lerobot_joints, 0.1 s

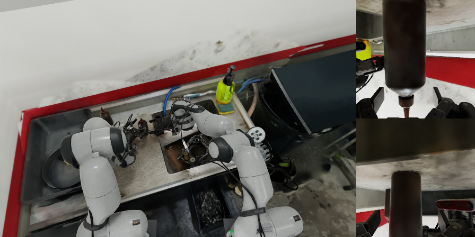R joints 12 67 22 -71 72 132 51, 637 234 76, -5 93 -37, -100 -5 2, 90. L joints 10 36 5 -132 -135 99 -11, 645 279 136, 87 -50 -5, 50 87 1, 79. Camera -93 42 1256, 56 0 -83, -2 -100 -1
{"right_j1.pos": 12.2, "right_j2.pos": 67.0, "right_j3.pos": 22.1, "right_j4.pos": -70.9, "right_j5.pos": 71.6, "right_j6.pos": 131.9, "right_j7.pos": 51.4, "right_grip.pos": 100, "left_j1.pos": 10.1, "left_j2.pos": 36.3, "left_j3.pos": 5.4, "left_j4.pos": -131.7, "left_j5.pos": -135.0, "left_j6.pos": 98.9, "left_j7.pos": -10.8, "left_grip.pos": 88}

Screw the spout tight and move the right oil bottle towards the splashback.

{"right_j1.pos": 15.8, "right_j2.pos": 71.6, "right_j3.pos": 21.5, "right_j4.pos": -63.2, "right_j5.pos": 70.5, "right_j6.pos": 133.0, "right_j7.pos": 54.2, "right_grip.pos": 100, "left_j1.pos": 7.9, "left_j2.pos": 28.8, "left_j3.pos": 5.6, "left_j4.pos": -133.5, "left_j5.pos": -133.4, "left_j6.pos": 110.2, "left_j7.pos": -15.4, "left_grip.pos": 90}
